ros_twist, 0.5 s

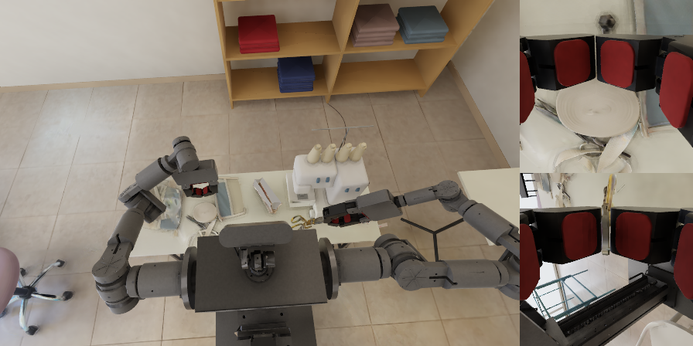R 220 -275 179, 1 80 -60, -9 -60 -80, 2. L 434 245 42, 0 1 -100, 3 -100 -1, 1. Camera -104 -7 1280, 46 -2 -89, -7 -100 -2

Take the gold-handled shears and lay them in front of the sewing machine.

right_twist: {linear: {x: -0.006, y: -0.110, z: -0.093}, angular: {x: 0.25, y: -0.14, z: -0.08}}
right_gripper: {position: 0.000}
left_twist: {linear: {x: -0.001, y: 0.000, z: 0.000}, angular: {x: 0.00, y: 0.00, z: 0.00}}
left_gripper: {position: 0.000}
